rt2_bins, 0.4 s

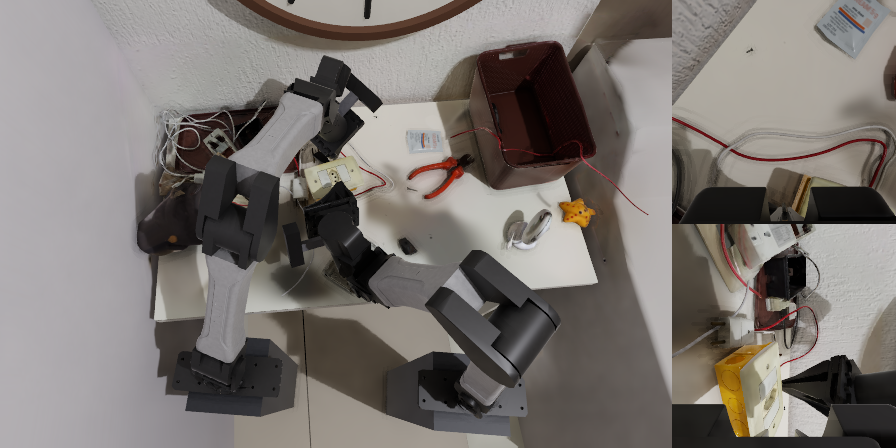R 362 41 89, 85 38 -36, 36 8 93, 23. L 463 65 55, 29 -31 -90, -71 -70 1, 4. Camera -25 31 855, 38 2 -93, 7 -100 1

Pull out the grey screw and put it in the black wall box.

0 131 129 127 129 125 127 171 119 142 156 126 126 128 255
